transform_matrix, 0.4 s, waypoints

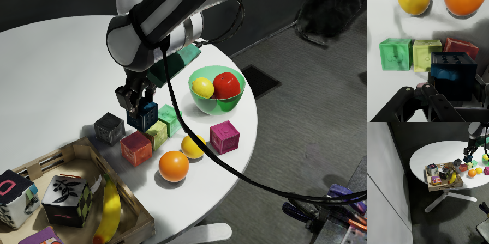R 656 -72 136, 5 0 -100, 2 100 0, 51. Camera 121 525 824, 42 -60 -68, -82 -57 0
matrix: -0.998 0.019 0.053 0.656 0.019 1.000 0.000 -0.072 -0.053 0.001 -0.999 0.136; gripper: 0.051

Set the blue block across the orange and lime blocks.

matrix: -0.999 0.021 0.048 0.663 0.021 1.000 -0.002 -0.073 -0.048 -0.001 -0.999 0.109; gripper: 0.012
